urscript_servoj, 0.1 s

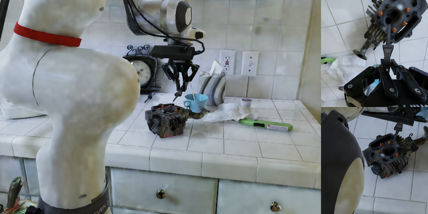R joints -10 12 7 -122 -6 147 5, 618 -33 142, 21 -3 -98, 7 100 -2, 21. Camera -369 -282 429, 89 30 -34, 32 -95 0
servoj([-0.1777, 0.2168, 0.1290, -2.1339, -0.1031, 2.5573, 0.0951])
rq_move(194)

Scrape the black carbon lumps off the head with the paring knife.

servoj([-0.1873, 0.1801, 0.1351, -2.1780, -0.0752, 2.5672, 0.0823])
rq_move(255)
